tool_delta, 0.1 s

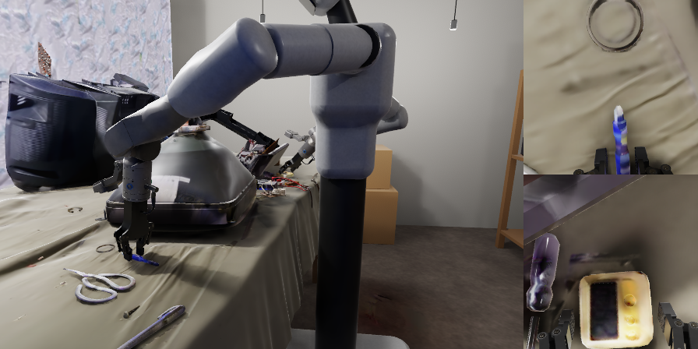R 117 334 1626, -48 69 55, 75 0 66, 72. L -291 342 741, -15 98 10, 53 0 85, 24. Camera 359, 0 21 98, 100 0 0

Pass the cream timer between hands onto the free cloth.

R498500503500500500501 L500500500500500500501
